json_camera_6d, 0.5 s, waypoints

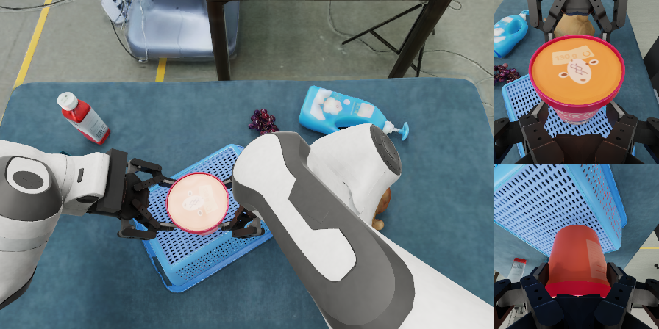R -40 77 643, -64 29 71, 1 93 -38, 70. L -142 77 640, 72 24 64, 2 93 -37, 70. Camera 843, -3 -38 -92
{"right": {"position": [-0.040, 0.077, 0.643], "rotation": [0.771, 0.233, 0.592, 0.008, 0.927, -0.375], "gripper": 0.070}, "left": {"position": [-0.142, 0.077, 0.640], "rotation": [0.689, -0.278, -0.669, 0.015, 0.929, -0.370], "gripper": 0.070}}

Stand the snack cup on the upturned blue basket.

{"right": {"position": [-0.054, 0.087, 0.668], "rotation": [0.765, 0.238, 0.599, 0.013, 0.924, -0.383], "gripper": 0.070}, "left": {"position": [-0.144, 0.088, 0.667], "rotation": [0.678, -0.285, -0.677, 0.011, 0.926, -0.378], "gripper": 0.070}}
